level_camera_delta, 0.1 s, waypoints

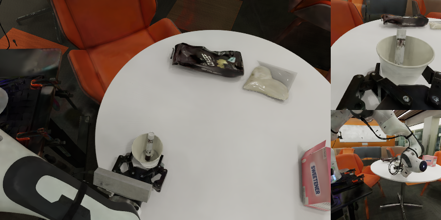R -47 663 217, 29 33 90, 95 -1 -30, 82. Camera 723, 1 88 48, 100 -1 0

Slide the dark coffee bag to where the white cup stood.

R499504502501498501499
